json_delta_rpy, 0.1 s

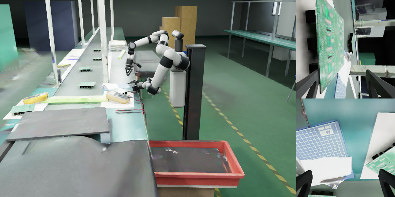R 357 -394 140, 18 1 -98, -3 100 0, 89. L 357 -223 63, 93 -30 -20, 16 -16 97, 63. Camera 367 1867 725, -8 -94 -34, -100 8 0

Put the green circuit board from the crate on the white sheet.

{"left": {"position": {"x": -5.7, "y": 2.1, "z": 2.5}, "rotation": {"roll": -0.1, "pitch": -0.1, "yaw": 0.1}, "grip": 0.82}}
